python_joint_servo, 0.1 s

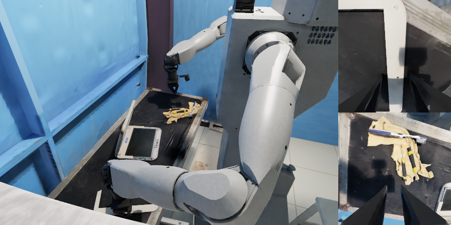R joints -43 -79 69 119 30 51 71, 372 -355 134, -14 -1 -99, -5 100 0, 28. L joints 44 67 -74 -93 -40 -46 58, 472 398 13, -10 -2 -99, -22 98 0, 56. Camera 234 882 824, 11 -82 -56, -99 -14 0
right.servo_j([-0.757, -1.384, 1.211, 2.076, 0.527, 0.888, 1.240])
right.gripper.move(0.028)
left.servo_j([0.765, 1.163, -1.299, -1.620, -0.704, -0.801, 1.007])
left.gripper.move(0.056)

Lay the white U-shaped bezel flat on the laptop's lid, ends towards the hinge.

right.gripper.move(0.029)
left.servo_j([0.768, 1.165, -1.298, -1.621, -0.705, -0.790, 1.002])
left.gripper.move(0.058)
